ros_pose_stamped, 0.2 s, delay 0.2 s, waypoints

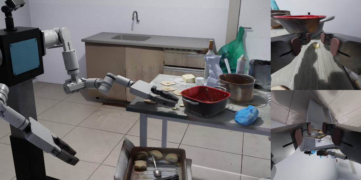R 554 -258 -63, 44 51 -74, -70 71 8, 52. L 874 355 44, 97 2 -25, 1 -100 -3, 49. Base. Head 20 57. Camera 1311 -1274 734, -37 86 -34, 92 40 0
right_pose: {position: {x: 0.5539, y: -0.2578, z: -0.0630}, orientation: {x: -0.340, y: 0.868, z: 0.170, w: 0.319}}
right_gripper: {position: 0.0522}
left_pose: {position: {x: 0.8735, y: 0.3548, z: 0.0440}, orientation: {x: -0.792, y: 0.003, z: -0.610, w: 0.016}}
left_gripper: {position: 0.0491}
base: {forward: 0.0000, left: 0.0000, turn_left: 0.000}
head: {pan: 0.350, tilt: 0.999}

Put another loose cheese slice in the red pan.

right_pose: {position: {x: 0.5536, y: -0.2575, z: -0.0642}, orientation: {x: -0.343, y: 0.867, z: 0.170, w: 0.320}}
right_gripper: {position: 0.0575}
left_pose: {position: {x: 0.8729, y: 0.3549, z: 0.0424}, orientation: {x: -0.795, y: 0.008, z: -0.606, w: 0.017}}
left_gripper: {position: 0.0530}
base: {forward: 0.0001, left: 0.0000, turn_left: -0.001}
head: {pan: 0.349, tilt: 0.997}
